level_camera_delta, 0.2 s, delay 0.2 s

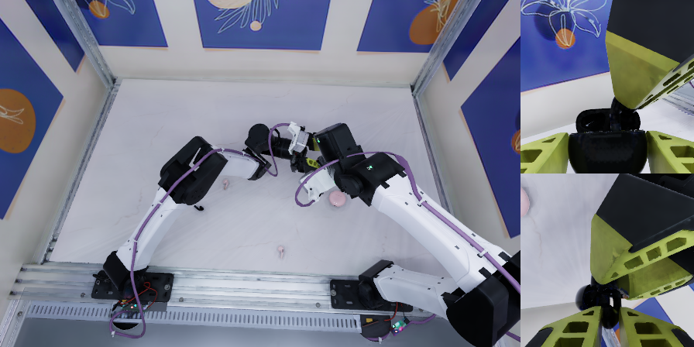R 182 647 414, 9 74 66, -64 -47 61, 12. L 174 675 441, 92 -16 -36, -33 15 -93, 50. Camera 836, -1 86 50, 100 1 0

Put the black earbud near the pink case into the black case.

R497508503502502499496 L500500500500500500495
